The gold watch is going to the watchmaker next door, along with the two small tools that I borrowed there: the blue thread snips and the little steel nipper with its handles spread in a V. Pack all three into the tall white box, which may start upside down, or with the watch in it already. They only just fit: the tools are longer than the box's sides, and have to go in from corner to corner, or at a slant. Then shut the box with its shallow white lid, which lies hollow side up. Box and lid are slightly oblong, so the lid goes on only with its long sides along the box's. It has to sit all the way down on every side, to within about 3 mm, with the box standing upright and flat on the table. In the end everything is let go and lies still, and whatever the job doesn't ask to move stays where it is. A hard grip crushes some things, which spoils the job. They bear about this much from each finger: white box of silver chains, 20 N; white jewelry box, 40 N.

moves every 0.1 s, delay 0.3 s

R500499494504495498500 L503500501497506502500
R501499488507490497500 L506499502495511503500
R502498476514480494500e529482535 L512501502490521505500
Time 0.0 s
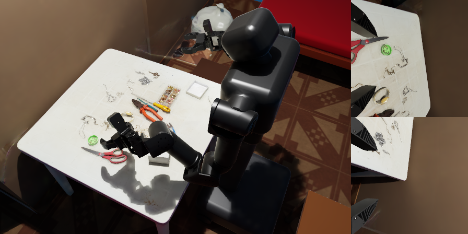C555 R504775561406528517519502598094e625766494 L430774419440557555568500573095e537770376

R504500467519473491500e532475546 L516500503486530508500e491485444
R505501463521470490500 L517501500484532509500e487479442
R505501462521470490500 L517501499483532509500
R505500463521470490500 L517501501483533509500
R504499463522469490500 L517501502484533509500
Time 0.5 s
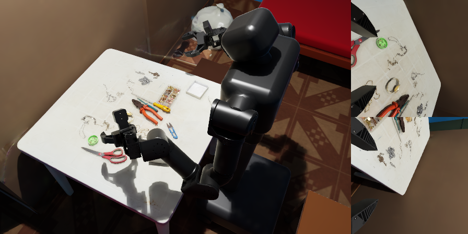C555 R505774551407536494486479597094e634759508 L435772422456561566589518543095e534766360

R503497463522469491500 L517501502484533509500
R504497463522469491500 L517499502484534509500
R504497463522469491500 L516499503484534509500
R503496463522469491500 L515499503484533510500
R503496463522469491500 L515498503484533510500
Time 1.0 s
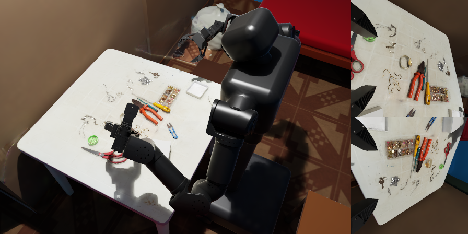C555 R508773532428560465434454559094e635745530 L445772423485576564590537477095e523753342

R504496463522469491500 L515497503484534509500e463464495
R503495463521469491500 L515497504485534509500e463464501
R502494463521468491500 L514497502484534510500
R501494463521469492500 L515497504484534510500
R500494463521469492500 L514495506485534510500e472486523
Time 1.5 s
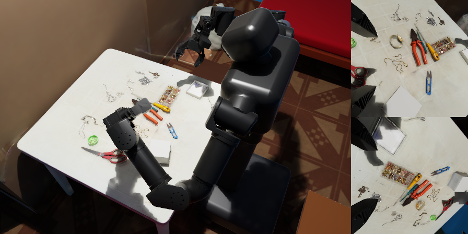C555 R511772514463585463409458495094e618733547 L454771425505591542550534420095e506738339

R501494463521469492500e432493498 L514495506486533510500e472478520
R500495465521469492500e430462508 L513495504485533510500
R501497476516477494500 L510497503489525507500
R501498487512485496500 L505497502492516505500
R501500494506493498500e481480502 L502499500496507503500e492485503
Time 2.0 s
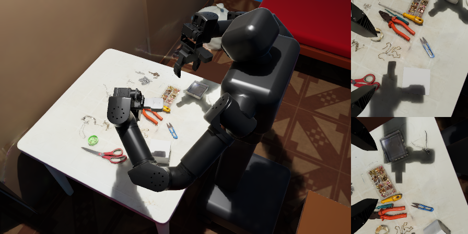C555 R513770495493599487426486435094e588734548 L463770426505599511488511401095e492729347

R499499499502498499500e493489502
hold
hold
hold
hold
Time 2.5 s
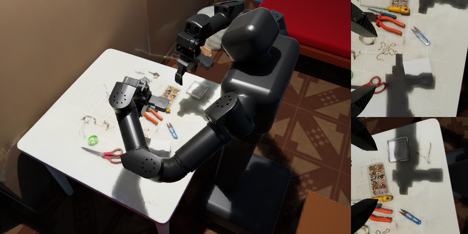C555 R514769489500600500439500421094e573722550 L465769427500600501468501405095e486721350

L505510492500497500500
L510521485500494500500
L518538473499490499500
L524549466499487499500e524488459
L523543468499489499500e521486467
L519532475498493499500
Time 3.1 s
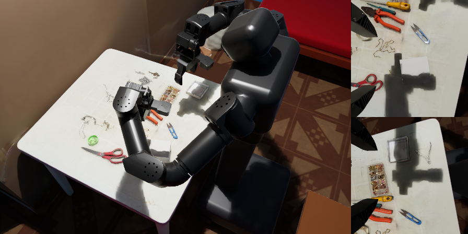C555 R513769489500600500439500421094e573722550 L467775423499600502474501403095e489720345

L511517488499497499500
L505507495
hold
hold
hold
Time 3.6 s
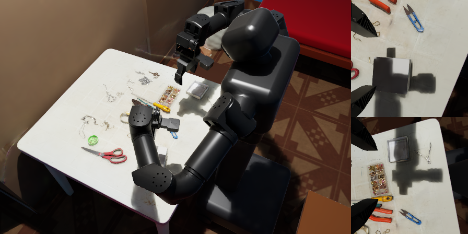C555 R513769489500600500439500421094e573722550 L475791412499600501488500401095e497717333

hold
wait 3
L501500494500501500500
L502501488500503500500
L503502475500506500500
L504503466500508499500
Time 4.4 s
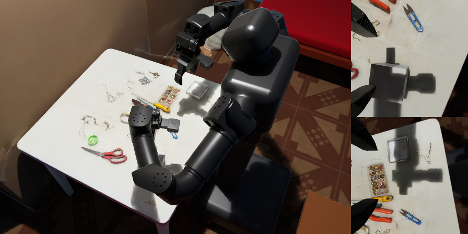C555 R513769489500600500439500421094e573722550 L475791411500600501488501401095e497716332

L502509469499506500500
L501514479499504500500
L503517490
L501518496
L502519500
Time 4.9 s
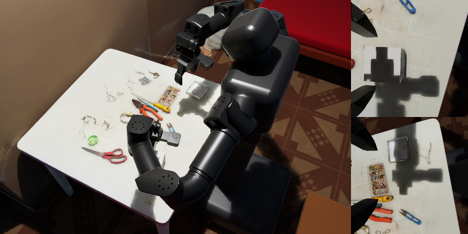C555 R513769489500600500439500421094e573722550 L475793400499600501478501402095e502709326

L502519501
L502516501
L501514501
L500508500
L501503500
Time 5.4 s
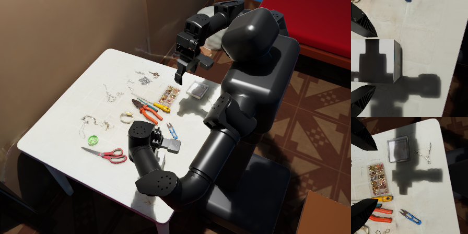C555 R513769489500600500439500421094e573722550 L476802397500600500476500403095e502711327

hold
hold
L500500501500500500493
L500500501500500500493
Re499485505 L500500501501500500486
Re498480507 L500500500500500500486
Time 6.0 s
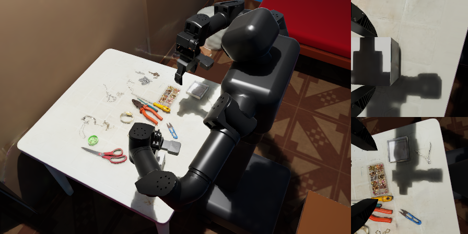C555 R513769489500600500439500421094e573722550 L476806397500600500476500403095e501713328

R500500503 L500499499500500500486
L500499500500500500486
R501501495494499504500 L501491501500500500493
R500501491488499508500e522482514 L501483501501500500493
R501503485477498514500e544486518 L508473519514502496493
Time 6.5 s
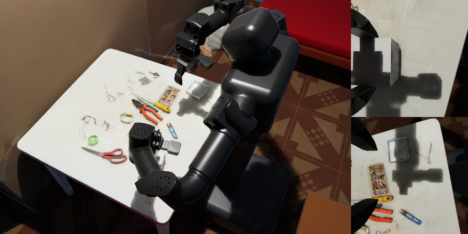C555 R513769490500600500439500421094e572718551 L476806397500600501476501403084e502713327

R501503481470497519500 L518467536526503491490
R505505480467498520500 L523469544532504489490
R505504479466497520500 L526473548536504487490
R505504478466497519500 L529477548537504486490
R503505480466498519500 L529478547536504486490
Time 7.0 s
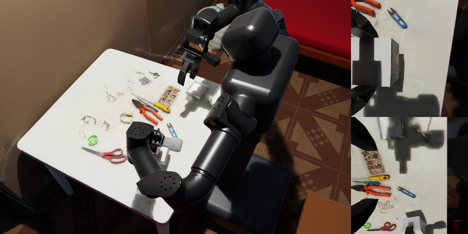C555 R512770481476590463448456427094e591716557 L483795408511596527475529408084e504707325

R503505480465498519500 L532479547536505485490
R504505481464497519500 L532478548536505485490
R499505474468497517500e493542483 L531479548536505485490
R495505468471498515500e485550476 L530479548537504485490
R492501475482499509500 L523485536527503489490
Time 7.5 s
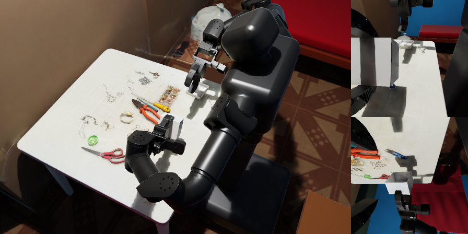C555 R513770468455536419482407469094e607721556 L499781436535551579483586452084e504711326

R491502485494500502500 L516491524517502492490e505536518
R493497494 L505494512509501496490e505521509
R498497498 L501498504503500498490
R499498501 L497499500
R500498501
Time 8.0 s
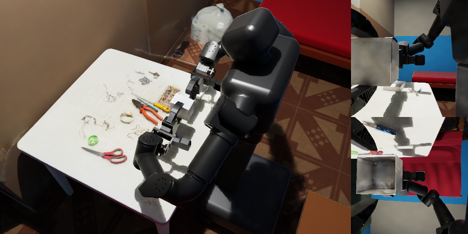C555 R511772456454501411499400499094e603737548 L511772455546501589500600499084e502730335

R500498501
R499498502
R499498501
hold
hold
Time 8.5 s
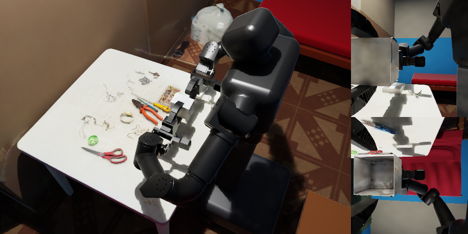C555 R510771456454500411499400500094e602737548 L511772455546499589501600500084e503732336

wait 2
R499499499
R498499497
R496500492
R494500488
R494500488
R494500490
R497501495
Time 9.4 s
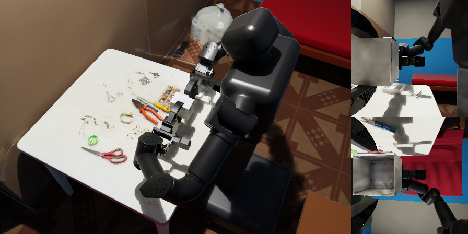C555 R509771454454500411499400500094e601738548 L511771455546499589501600501084e503732336

R499500498
hold
hold
R500501500500500500493
R500500500500500500493
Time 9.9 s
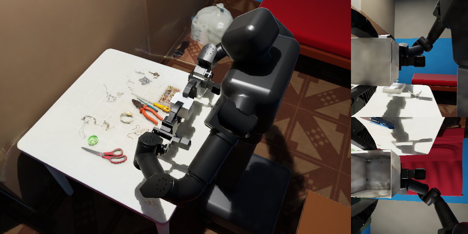C555 R507771451454500411499400501094e599739546 L511771455546499589501600501084e503732336

R500500500500500500486
R500500500500500500486
R500500499500500500486
R500499499500500500486
R500499499500500500493
R500499499500500500493
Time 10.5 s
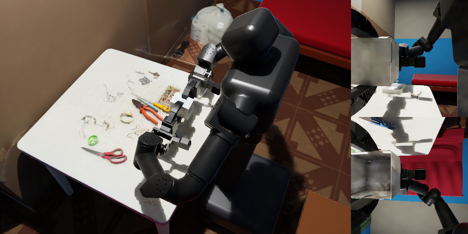C555 R507771451454500411499400500084e599739546 L510771455546499589501600501084e503732336

R500499499500500500493 L501501500499500501514
L501501500500500500510
L497500494500500500508
L494500488
L483501478497499501500
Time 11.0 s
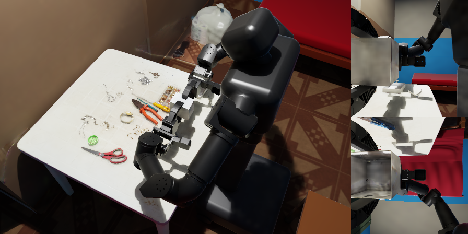C555 R507771451454500411499400500084e599739546 L511771455546499589501600500087e503731336

L473502471495499502500
R501503501505496502490 L453505482483498508500
R503506502510492504490 L439508497471497514500
R506510504519485508490 L434503506470496516500
R504508503514489506490 L458498506483498510500
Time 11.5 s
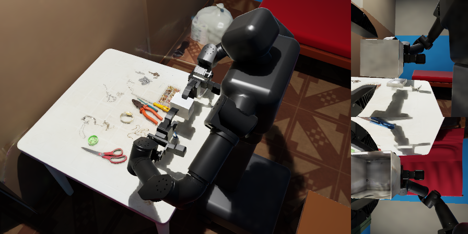C555 R508771451454500411499400500084e599739546 L505772447546503589500600497094e503727333

R502507504517487508490 L461500506483498509500
R505509502513489505490 L470504503484498507500
R502506504517486507490 L459500507482498509500
R505508503514490505490 L470504503484499507500
R503505503517486508490 L458499508481498510500
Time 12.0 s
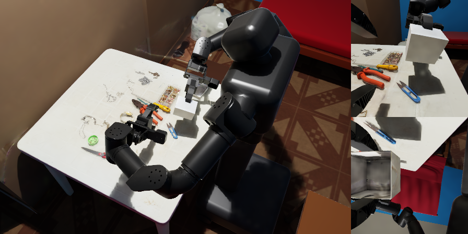C555 R511776451473520406512404476084e591735549 L481779446537552577483585451094e494722339

R510515504526479510490 L443508506469497513500
R507512505529476513490 L433503512467497515500
R509512505529475513490 L433503511467497516500
R509513504529475513490 L433504509466496516500e482482590
R509513504529475513490 L449502508475497511500e493485579
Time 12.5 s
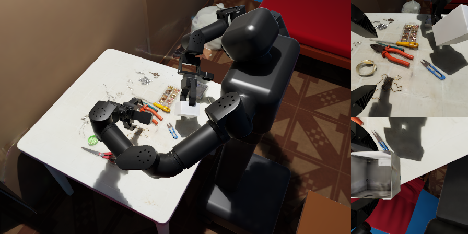C555 R515781453496553415538422450084e576728548 L456783448520587545472549418094e482719359

R510514506530475513490 L466500506484497507500
R510513506530475513490 L480500499491497504500
R510513506529475512490 L494498501
R509517506529475512490e454465458 L498499498
R509520506529475512490e455461449 L499498499
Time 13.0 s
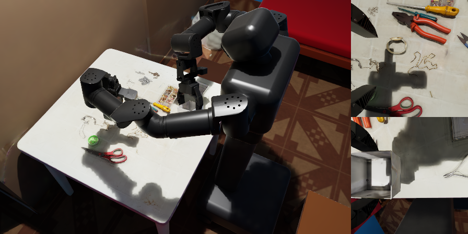C555 R519789456509590457577466445084e553717539 L431786451500600501470501405094e476711394

R505526509519485507490
R502531506507495502490
R501524504
R503515500e497493497
R500507501e496487498
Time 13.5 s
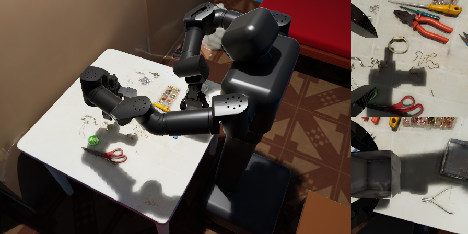C555 R523799458499600499595500470084e535706520 L430785450500600500471500404094e476711397

R498502505
R499500502
hold
hold
R500500501500500500514 L503505501502500500493
